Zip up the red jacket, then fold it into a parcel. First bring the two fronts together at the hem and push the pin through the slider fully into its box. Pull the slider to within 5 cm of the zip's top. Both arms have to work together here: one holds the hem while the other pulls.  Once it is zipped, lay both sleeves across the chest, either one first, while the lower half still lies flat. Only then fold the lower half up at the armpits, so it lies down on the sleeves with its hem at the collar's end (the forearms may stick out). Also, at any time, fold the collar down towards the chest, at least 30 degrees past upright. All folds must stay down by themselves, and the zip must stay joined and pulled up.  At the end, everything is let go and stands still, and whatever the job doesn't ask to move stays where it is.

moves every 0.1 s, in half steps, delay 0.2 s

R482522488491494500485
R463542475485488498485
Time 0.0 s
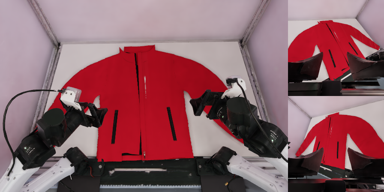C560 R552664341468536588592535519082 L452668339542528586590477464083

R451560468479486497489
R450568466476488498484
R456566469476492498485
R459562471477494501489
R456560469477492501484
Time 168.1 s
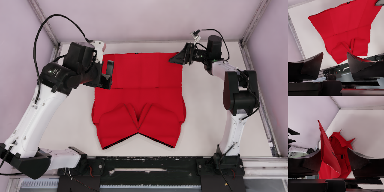C560 R531696418407513535532575558079 L455660364517574566597499475082

R498552540446506516500
R500556537446506516500
R499558531446506516500
R500560530447506517500
R500560521447506517500
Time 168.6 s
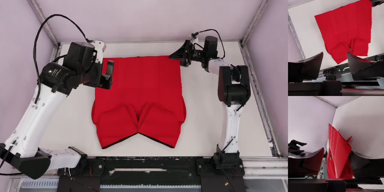C560 R532708426408515535526593527079 L455660364517574565597499475082

R502562517447508514500
R530540500463506509500
R555516487481504506500
R577496476494500503500
R587494466
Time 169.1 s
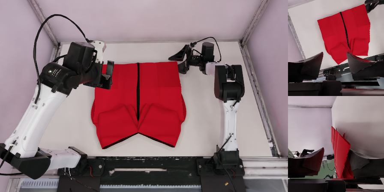C560 R534719428408519534519598498079 L455660364517574565597499475082

R585480458
R573462455507494499500
R550450459512492500500
R555418457514490499500
R567396453514490499500
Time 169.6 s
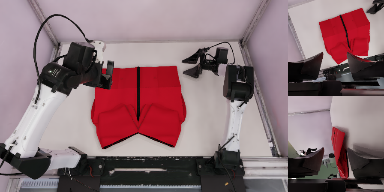C560 R552721424409520537517598491079 L455660364517574565597499475082

R552408460512490500500
R532422474513492501500
R503444479512492500500
R486462481509490500500
R483464486511490501500
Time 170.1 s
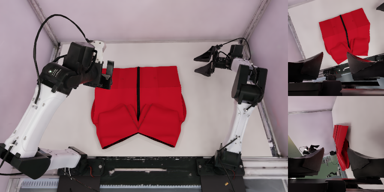C560 R563713420409520537518598492079 L455660364517574565597499475082

R482462490513492501500
R485462494513492501500
R488464498512494500500
R494478499507496499500
R499494502
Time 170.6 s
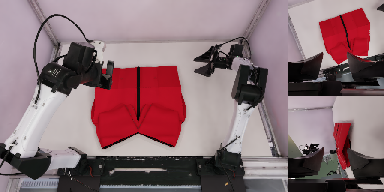C560 R561709418408518534518598496079 L455660364517574565597499475082

R502506501
R502510501
R502510501
R502510501
R502510501
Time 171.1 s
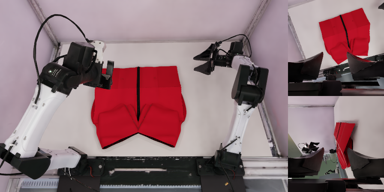C560 R561707418408517534518598499079 L455660364517574565597499475082

R502508501
R502508501
R502508501
R502508501
R502508501
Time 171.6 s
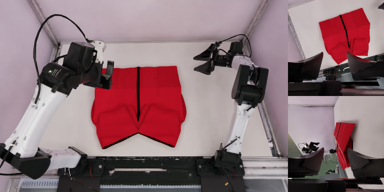C560 R561707418408517534518598499079 L455660364517574565597499475082

R502508501
R502508501
R502508501
R502508501
R502508501
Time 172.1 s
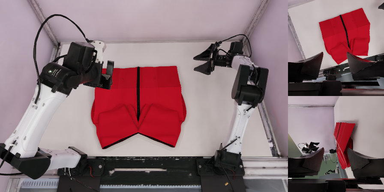C560 R561707418408517534518598499079 L455660364517574565597499475082

R502508501
R502508501
R502508501
R500508500
done
